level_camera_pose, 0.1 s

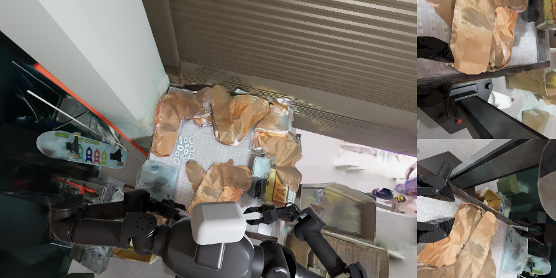R 204 1226 -58, -75 65 -13, -17 0 99, 29. L -134 1270 -42, 56 81 -20, -35 0 -94, 29. Camera 1368, 0 96 29, 100 0 0
R551807235425565487483500599029 L467818240556581480465500406029

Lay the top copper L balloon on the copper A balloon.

R551807235425565487483500599030 L457808246555581481466502406030
